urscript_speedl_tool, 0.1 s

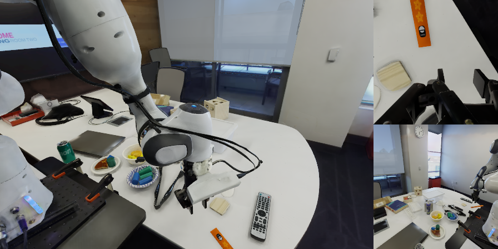R 14 505 396, 1 100 -1, -92 1 -40, 44. Camera 642, -2 46 89, 100 4 0

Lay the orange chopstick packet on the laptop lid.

speedl(in_tool([0.263, -0.095, 0.024, 0.00, 0.00, -0.29]), a=5)
rq_move(126)
